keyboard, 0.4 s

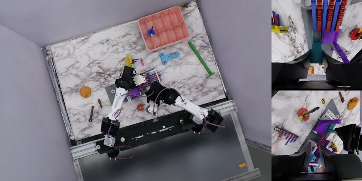R 79 1346 37, -61 77 -21, -76 -49 42, 28. L -57 1369 108, 24 97 9, 37 0 -93, 36. Camera 1462, 0 100 5, 100 0 0

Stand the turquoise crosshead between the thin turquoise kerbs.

L> r1 z15
